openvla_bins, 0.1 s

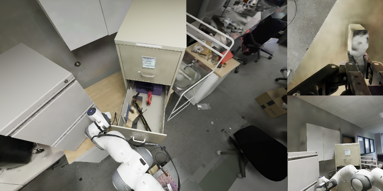R -333 287 1134, 9 51 85, -93 -27 26, 15. Camera 1178, 0 -51 -86

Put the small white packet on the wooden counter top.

128 129 130 127 128 128 0
